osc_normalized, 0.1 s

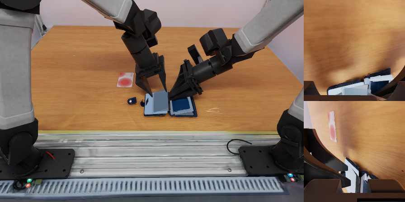R 207 -52 32, 3 81 -58, -3 -58 -81, 9. L 235 -10 29, -3 -43 -90, -1 -90 43, 47. Camera -196 31 425, 70 -3 -71, -3 -100 2

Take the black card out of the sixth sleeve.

[0.005, 0.000, 0.001, 0.000, 0.000, 0.000, 0.76, -0.001, -0.001, 0.002, 0.000, 0.000, 0.000, -0.18]
